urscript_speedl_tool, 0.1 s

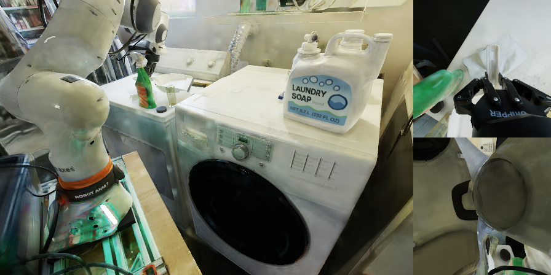R -356 334 1121, -42 91 4, 11 0 99, 31. Camera 429, -4 56 83, 100 7 0

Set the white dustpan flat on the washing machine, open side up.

speedl(in_tool([0.000, 0.000, 0.000, 0.00, 0.00, 0.00]), a=5)
rq_move(255)
